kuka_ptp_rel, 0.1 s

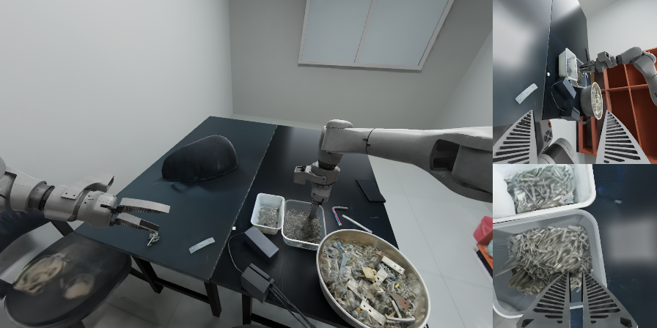R joints 27 -37 -96 -74 20 -57 59, 573 -238 45, 0 0 -100, 92 -38 0, 21. L joints 41 80 14 -86 -79 73 -62, 407 262 218, 13 -87 -48, -17 -50 85, 119. Base. Camera 52 23 669, 81 0 -59, 0 -100 0

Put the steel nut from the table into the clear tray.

R: PTP_REL {A1 0.58, A2 -0.20, A3 -0.08, A4 -0.36, A5 0.00, A6 -0.46, A7 0.58}
R: GRIP(26.5)
